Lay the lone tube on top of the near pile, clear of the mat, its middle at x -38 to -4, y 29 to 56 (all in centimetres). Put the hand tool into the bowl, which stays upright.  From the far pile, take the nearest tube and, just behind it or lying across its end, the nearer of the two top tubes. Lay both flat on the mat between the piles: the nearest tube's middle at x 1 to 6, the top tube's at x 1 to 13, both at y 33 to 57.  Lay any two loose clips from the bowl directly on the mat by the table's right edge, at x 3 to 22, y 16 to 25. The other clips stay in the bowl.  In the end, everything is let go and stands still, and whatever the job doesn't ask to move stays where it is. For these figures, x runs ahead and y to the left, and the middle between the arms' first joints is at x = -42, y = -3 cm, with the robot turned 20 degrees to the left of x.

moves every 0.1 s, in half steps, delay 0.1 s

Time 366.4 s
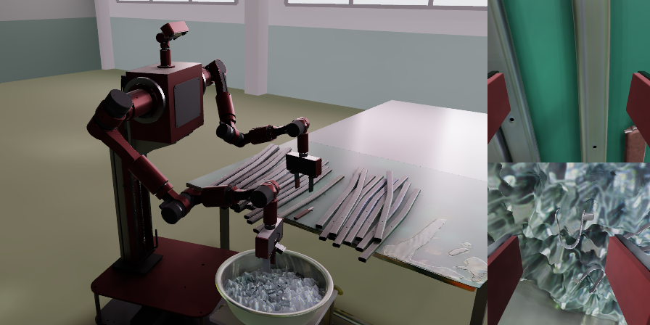C520 R522720598500600501461501408048e449666620 L566700716504600500574497433055e492647746

L503506480498492507495
hold
L499504503
L499504503
L499502504
hold
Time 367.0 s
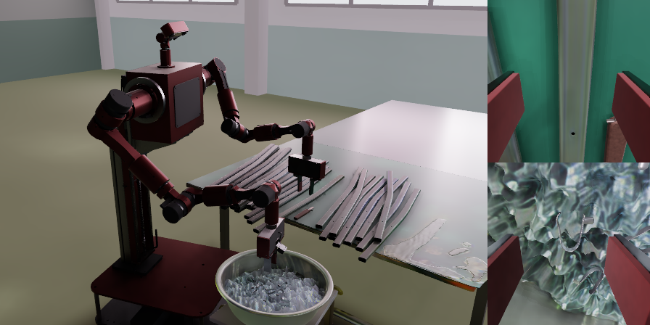C520 R522720598500600501461501408048e450665620 L566700713501600499577499436051e496643746

hold
hold
R507516502500502500462 L508520504500500500493
R510532505500502500462 L515538507500502500493
R508532504500500500487 L516538509500502500494
R504530501 L514534508500500500495
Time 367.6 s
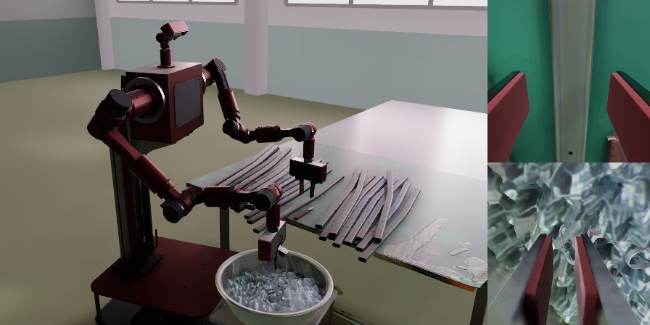C520 R524724598500600501460501408011e450665620 L569706715501600499576499435042e498644748

R502524499 L508526505
R500518500 L503518503
R500516500 L500516500
R500514500 L498516501
R500508500500500500491 L498510501500500500460
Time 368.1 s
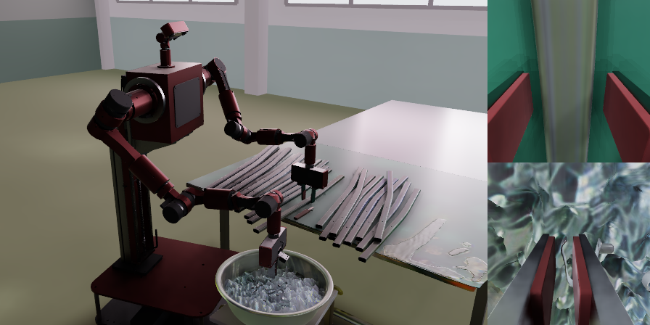C520 R524730599500600501460501408010e450666620 L570712715501600499576499435040e499646749

R500502500500500500491 L500504500500500500460
L500500500500500500472
L500500500500500500472
L500500500500500500472
R500474500 L500472500
R500446500 L500446500
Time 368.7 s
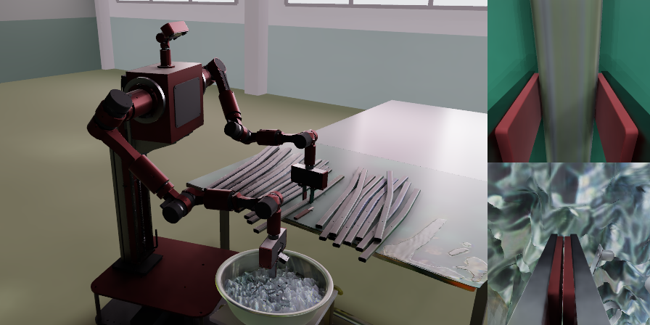C520 R523728599499600501460501408001e450665620 L569711716500600500576500435028e499645749

R500442500 L502442499
R502446499 L501446497
R502470499 L500470500
R500494500 L500492500
hold
